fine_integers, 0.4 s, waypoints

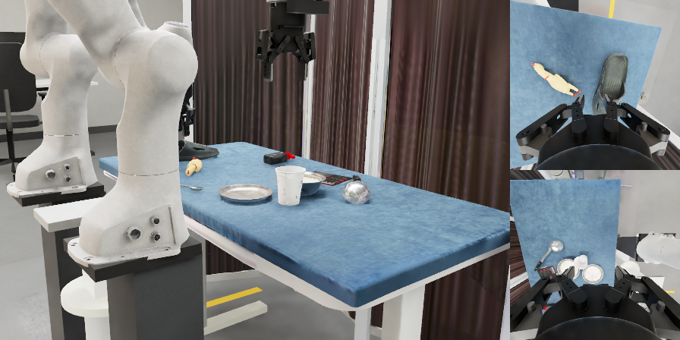R 328 -251 311, -1 -1 -100, -100 1 1, 85. L 389 334 119, 12 18 -98, -3 98 18, 40. Camera -395 -1111 377, 58 78 -24, 80 -60 1
32777,-25109,31060,21976,-22240,-28,8498,38906,33388,11872,-255,30053,2795,4050

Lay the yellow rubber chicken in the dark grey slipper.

32776,-25109,31060,21976,-22240,-29,8500,38534,28498,11811,-7401,29990,1240,5622
